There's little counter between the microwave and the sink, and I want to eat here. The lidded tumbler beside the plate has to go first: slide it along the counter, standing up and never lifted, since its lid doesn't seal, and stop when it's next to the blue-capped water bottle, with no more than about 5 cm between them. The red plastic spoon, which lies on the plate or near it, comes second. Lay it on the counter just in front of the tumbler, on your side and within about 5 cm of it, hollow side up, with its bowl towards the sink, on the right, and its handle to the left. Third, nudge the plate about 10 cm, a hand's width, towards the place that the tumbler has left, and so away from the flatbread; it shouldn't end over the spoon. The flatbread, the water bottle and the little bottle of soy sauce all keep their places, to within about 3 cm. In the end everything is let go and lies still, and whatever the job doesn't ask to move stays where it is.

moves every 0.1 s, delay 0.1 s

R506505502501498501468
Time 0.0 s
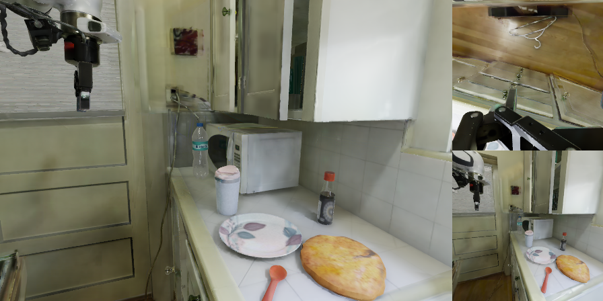C511 R411509404496599488445508583090e336445320

R513510505501495502468
R529523511503489505471
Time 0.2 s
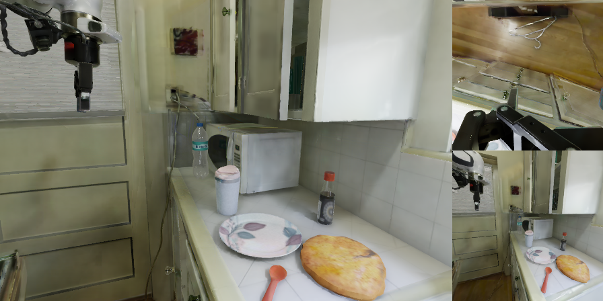C511 R411509404496599488444508582082e336445321

R545535516505484508481
R558546520507480509492
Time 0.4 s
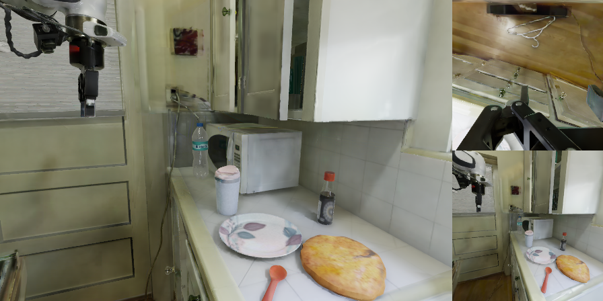C511 R414511405495599490440505580062e339444322

R565552523508478510500
R567554524510477509500
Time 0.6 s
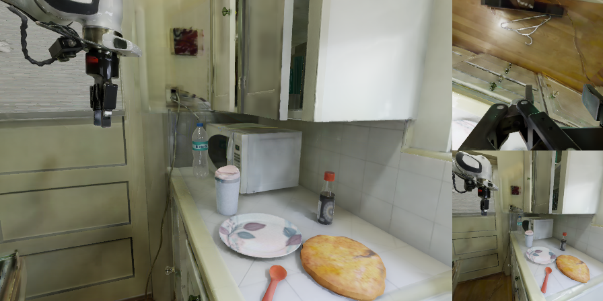C511 R422518408491599493432499573058e345440326

R567554526511476508500
R565550528514476506500
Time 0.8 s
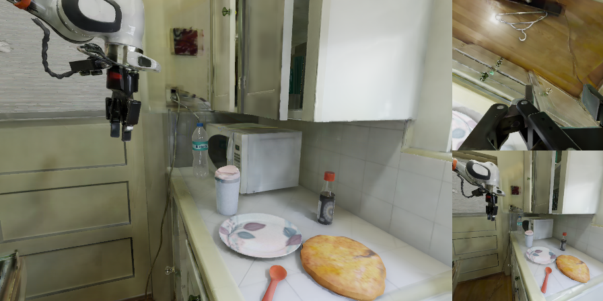C511 R432526410488599497424493565058e354437331

R564547531516477505500
R562545532518478503500
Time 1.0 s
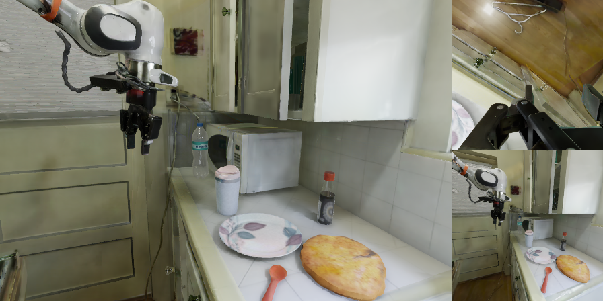C511 R441534412485599502418487555058e363436336

R562544532519479502500
R561543531521479500500
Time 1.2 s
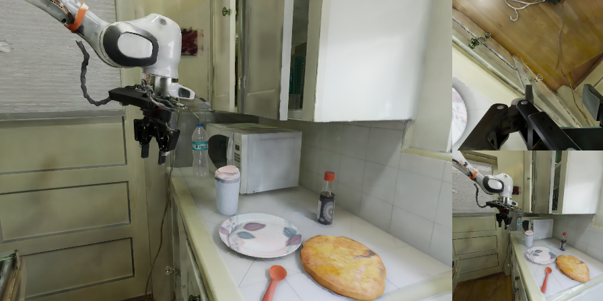C511 R450541416483598509412481544058e371435342

R560542530521480498500
R560541529522481496500
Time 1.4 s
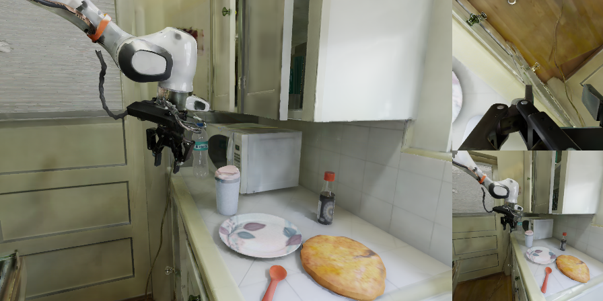C511 R458548419481597517409476533058e379436347

R559540528522482495500
R559539527523483493500
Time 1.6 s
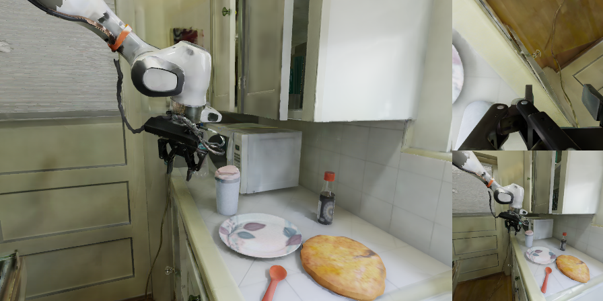C511 R466554423480594526406475521058e386437352

R559538525523484492500
R557536522522486490500
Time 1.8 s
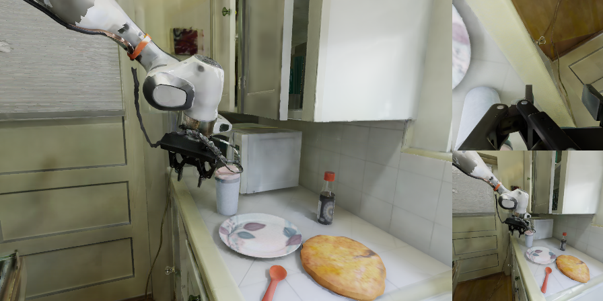C511 R473560426480591536404475511058e393440357

R555534521521487490500
R552532521521489489500
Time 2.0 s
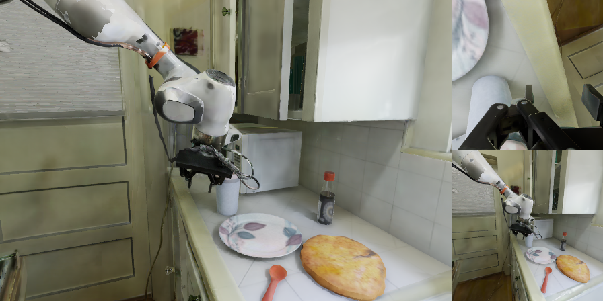C511 R480566428481588544402478501058e400443360

R550531522521489489500
R547529522521490488500
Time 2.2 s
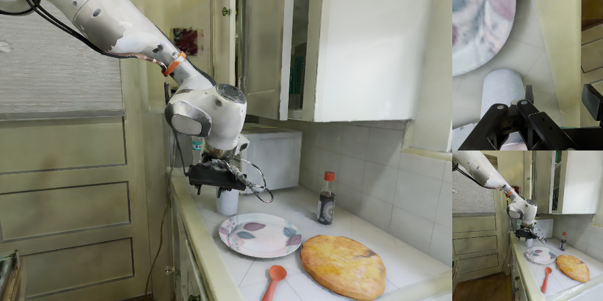C511 R486571430482584552402483494058e406447363

R545527521521491488500
R537521518517493490500
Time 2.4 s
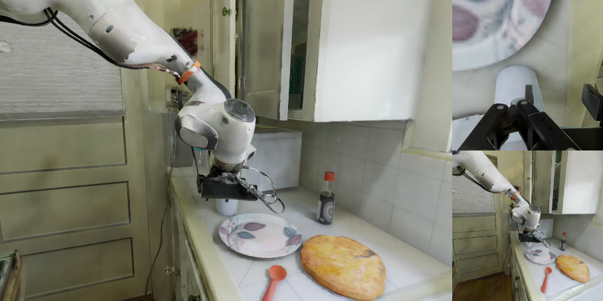C511 R493575432485579559401490488058e413451365

R529514516514494493500
R520506513509496495500
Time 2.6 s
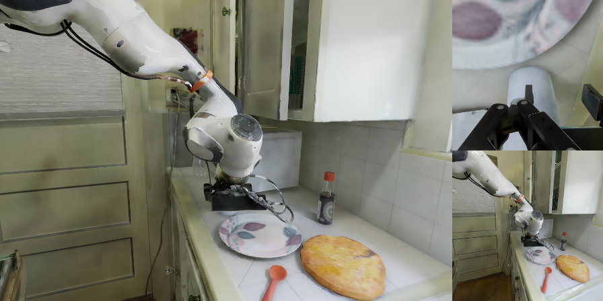C511 R497580434486575564401495484058e418455365

R513499511507498497500
R508495509505499498500
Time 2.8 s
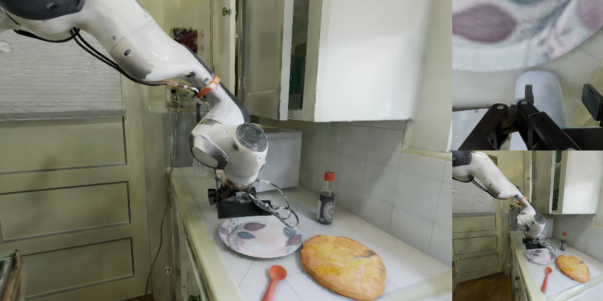C511 R500582434486573567402498482058e420458366

R504494507504499499500
R503494505503499499500
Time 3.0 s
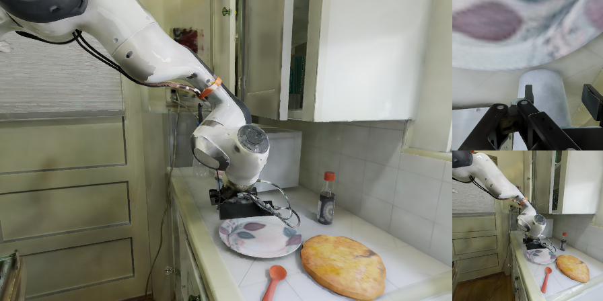C511 R500582435487573567402499482058e421458366

R503495504503499499500
R503496503
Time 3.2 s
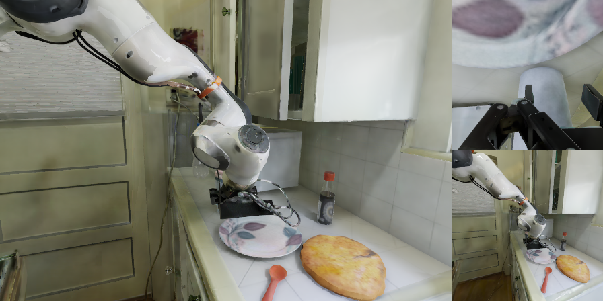C511 R501581436486572568402499481058e421458366

R502498502
hold
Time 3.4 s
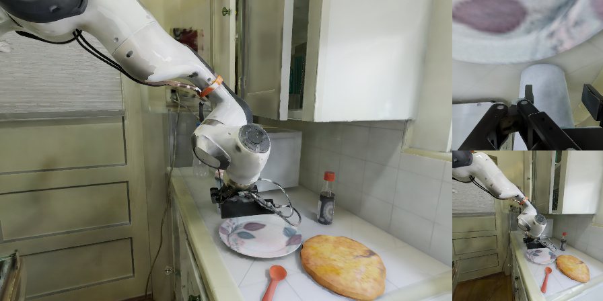C511 R501580436487571569402500481058e421458365

hold
hold
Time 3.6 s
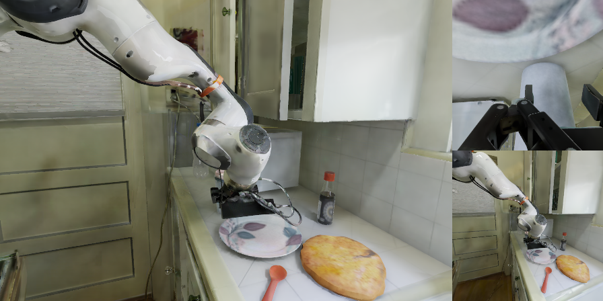C511 R501580436487571569402500481058e422458365

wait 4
R500500503
R500501505
R500503512
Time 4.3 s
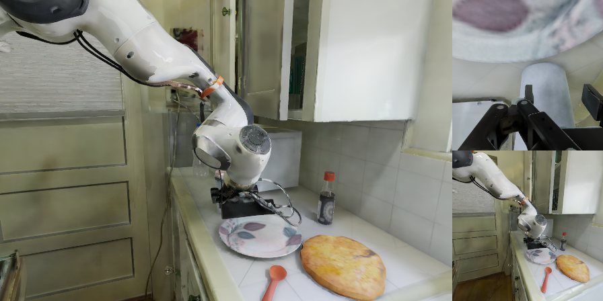C511 R501580437486571569402500481058e422459365

R500505518
R500507521
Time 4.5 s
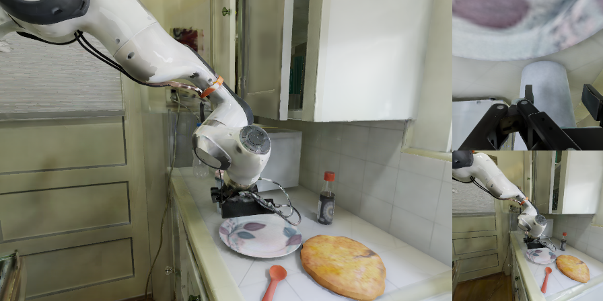C511 R501580438486570570402500480058e422459366

R501508523
R501508522498502500500
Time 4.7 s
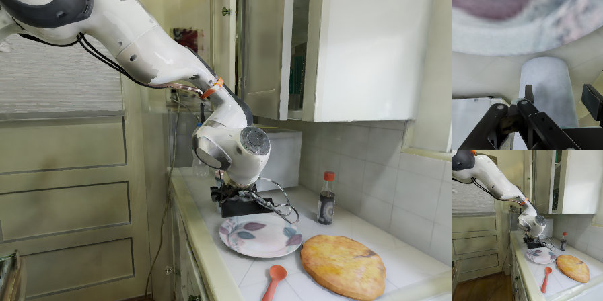C511 R500581441485570570402500479058e422460367

R500507521498502500500
R498506523497502500500
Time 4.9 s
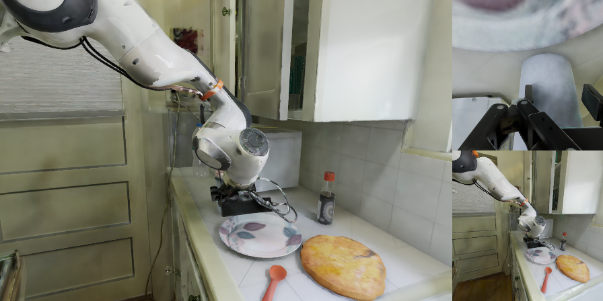C511 R500581445485570570402500479058e423461368

R496505526497501500500
R493504532
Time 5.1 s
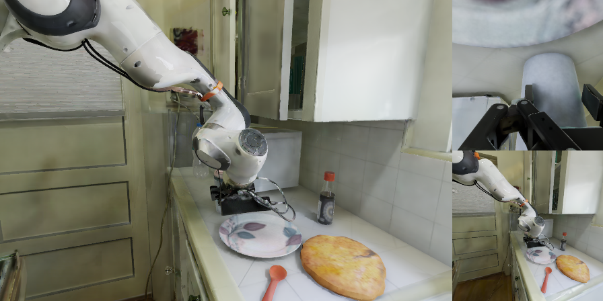C511 R500582448485570570402500479058e423462369

R490504537
R489504540497501500500
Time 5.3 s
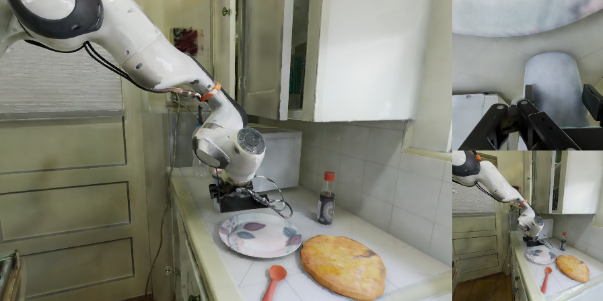C511 R498582452484570570402500478058e423462371

R488504542
R489505543
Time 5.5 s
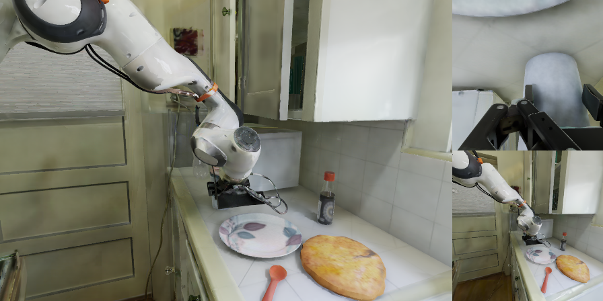C511 R496582458484570570403500477058e423463373

R489505543498502500500
R489505543498503500500
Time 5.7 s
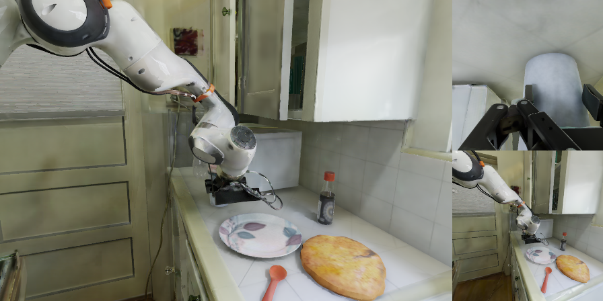C511 R494582464483570569403500476058e422464375

R490505543498504500500
R490505543498505500500
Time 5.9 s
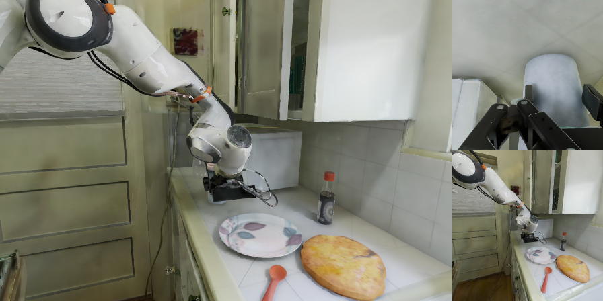C511 R492582471483570570403500476058e422465377

R489505543498505500500
R489505544498506499500
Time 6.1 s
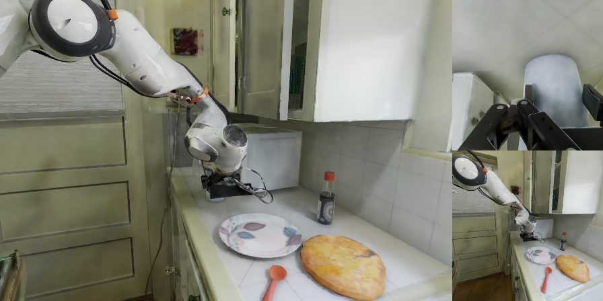C511 R489582477484570570403500477058e421466380

R489505544498507499500
R489504544498508499500
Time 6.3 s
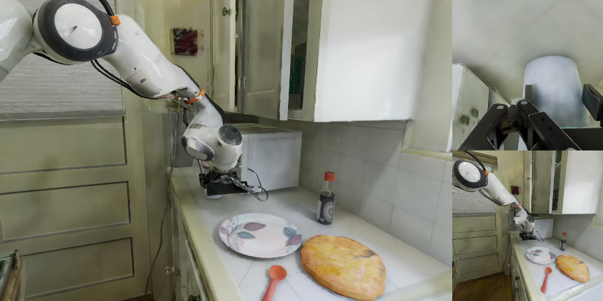C511 R487583483485570570402500479058e421468382

R489504544498508500500
R490504544498509500500
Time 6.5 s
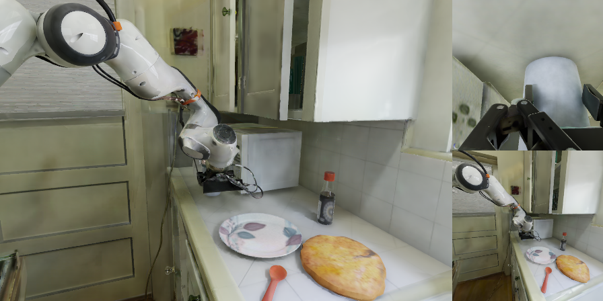C511 R485583489487570570402500482058e420469385

R490504544498510500500
R491504543498510499500
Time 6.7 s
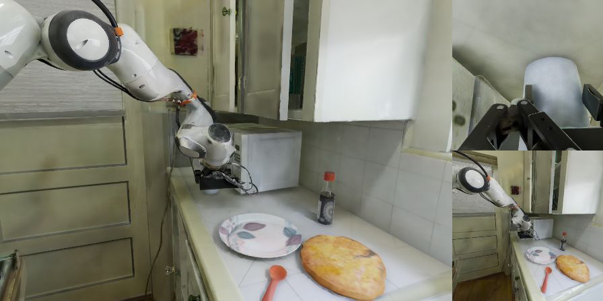C511 R483583496489570570401499485058e419471388

R491504542498510499500
R493504538499510499500
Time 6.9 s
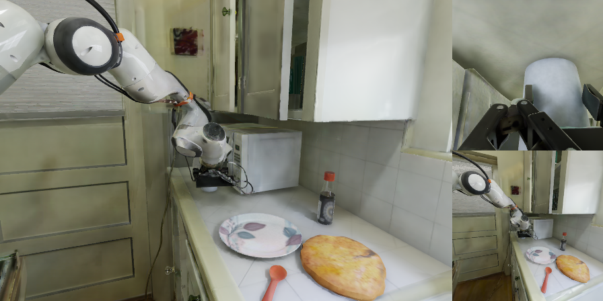C511 R481583502491571570401499488058e417472391

R495503535499510500500
R497503529499509500500
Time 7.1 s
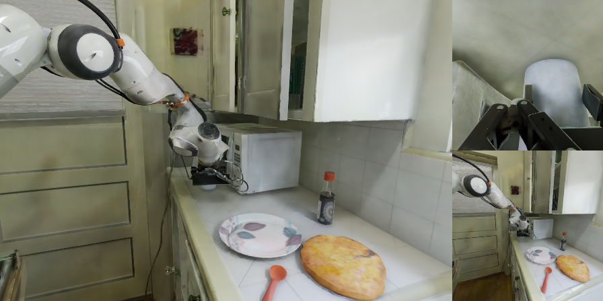C511 R479584507494571570400499492058e416474393

R499502524499508499500
R501502517499506499500
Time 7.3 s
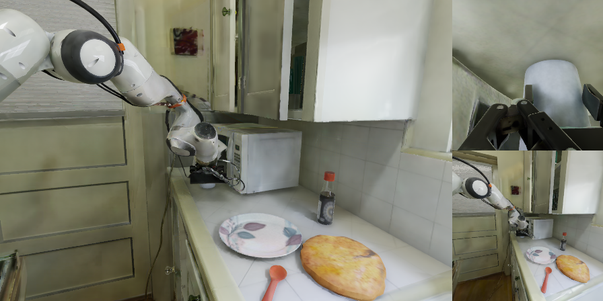C511 R478584511496571571400499495058e415476395

R501502512499505499500
R502501508499504499500
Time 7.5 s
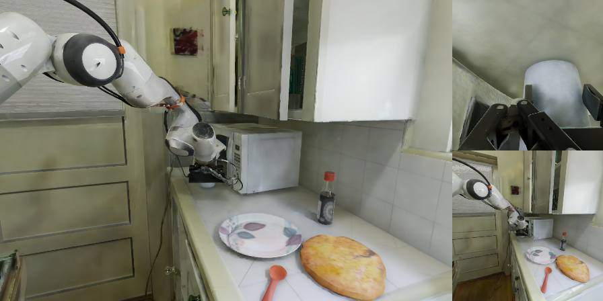C511 R478584514497571571400499497058e415477397

R503501505499503499500
R503501503499503499500
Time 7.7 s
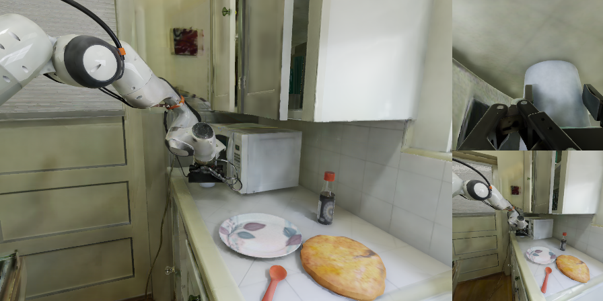C511 R478584514497570571400499498058e415478397

R502501503499503499500
R502501502499503499500
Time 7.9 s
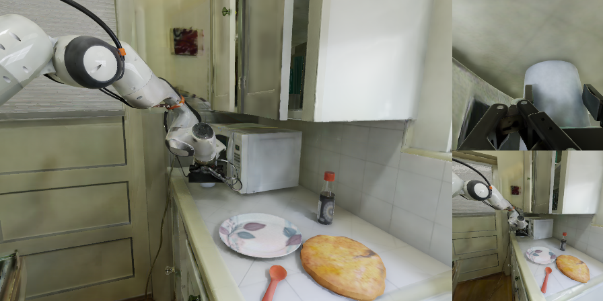C511 R478584515497570571400499498058e415478397

R502501502499503499500
R501500502
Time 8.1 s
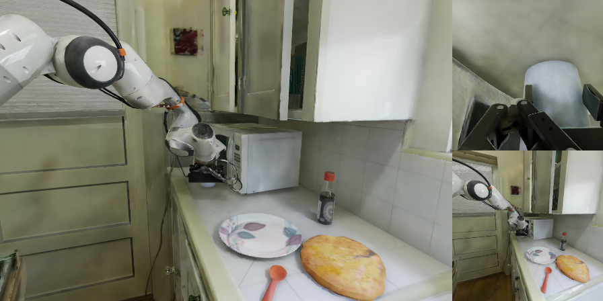C511 R478584515498570571400499499058e415478397

hold
hold
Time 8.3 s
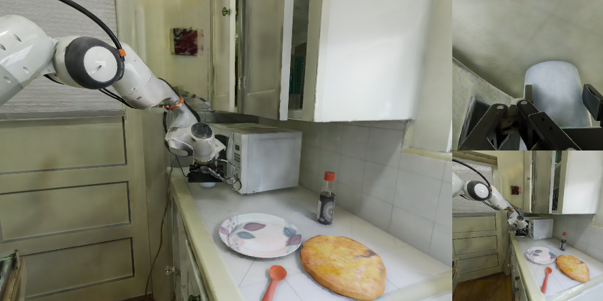C511 R478584515499571571400499500058e414478398

hold
hold
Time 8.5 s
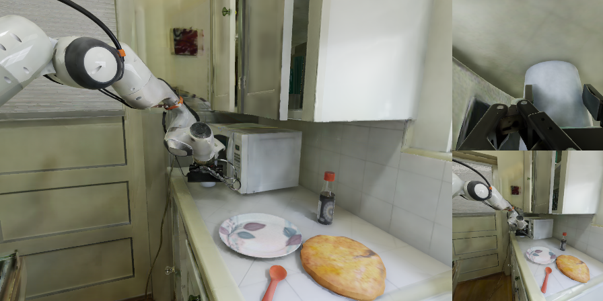C511 R478584515500571571400499501058e414478398

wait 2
R501499494
R501497489
R502493474499500500500
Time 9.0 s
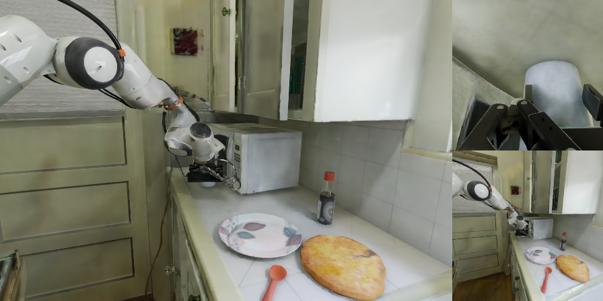C511 R478584515500571570400500501058e414478398

R502489460
R506484439495500501488
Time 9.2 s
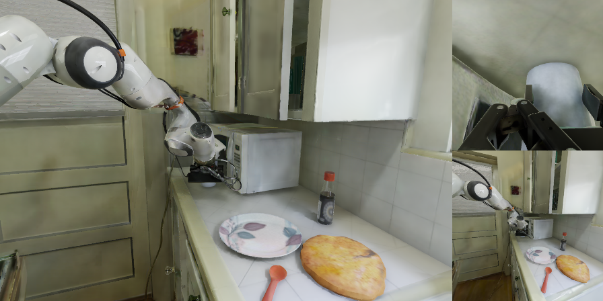C511 R479585514501571570400499502058e414478397

R507478424493501502488
R508473412489501504490
